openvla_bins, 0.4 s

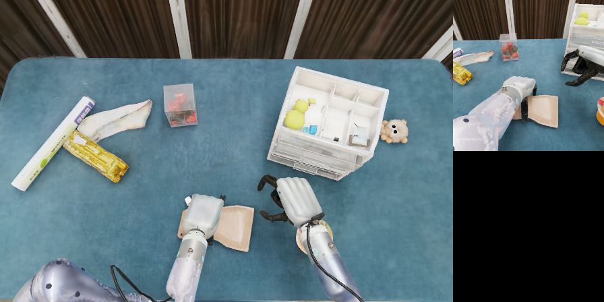R 84 117 752, -82 17 55, -9 -98 17, 45, tips -25 94 122, -39 131 139, -37 82 86, -50 86 73, -62 84 60. L -27 189 832, 28 45 85, 27 -88 38, 98, tips 8 75 137, 21 159 140, 25 85 86, 40 87 72, 54 84 62. Camera 857, 1 -36 -93

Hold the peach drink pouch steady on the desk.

128 128 128 128 128 128 107 128 128 128 128 128 128 128 128 128 128 128 128 128 128 128 127 127 129 128 128 128 255 128 128 128 128 128 128 128 128 128 128 128 128 128 128 128
